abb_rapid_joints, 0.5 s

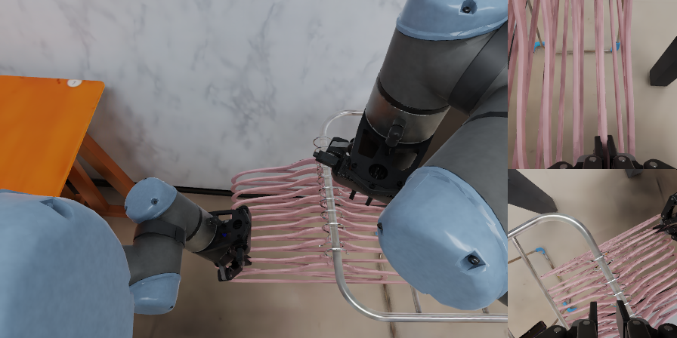R joints -41 -75 -109 -86 90 -109, 351 -106 282, -1 0 -100, 39 92 0, 21. L joints -85 -101 -148 -21 62 90, 339 72 -20, 3 -47 -88, -100 -7 0, 7. Camera 74 30 761, 54 5 -84, 8 -100 0
T_ROB_R: MoveAbsJ [-41.5,-75.3,-109.0,-86.0,90.1,-108.9], vmax, fine, tool0;
T_ROB_R: g_MoveTo 20.8;
T_ROB_L: MoveAbsJ [-85.5,-101.2,-148.0,-21.1,62.0,90.3], vmax, fine, tool0;
T_ROB_L: g_MoveTo 6.7;

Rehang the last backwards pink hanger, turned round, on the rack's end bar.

T_ROB_R: MoveAbsJ [-38.7,-81.7,-103.3,-85.1,90.3,-46.8], vmax, fine, tool0;
T_ROB_R: g_MoveTo 26.7;
T_ROB_L: MoveAbsJ [-58.1,-82.5,-146.9,-57.2,62.0,121.7], vmax, fine, tool0;
T_ROB_L: g_MoveTo 0.4;
